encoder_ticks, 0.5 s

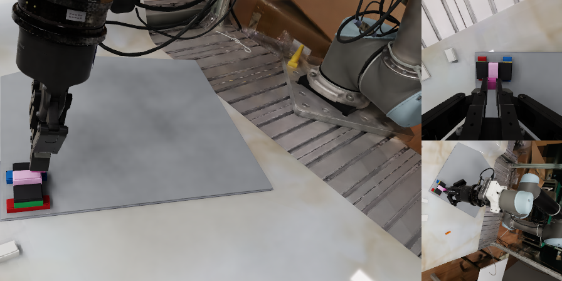R joints -17 -70 91 -119 -85 8, 664 -55 64, 17 5 -98, -39 -92 -11, 14. Camera 833 290 427, -65 -45 -61, -70 67 25
1858,1250,3088,692,1085,2143,14

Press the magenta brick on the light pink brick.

1853,1256,3087,683,1089,2138,0
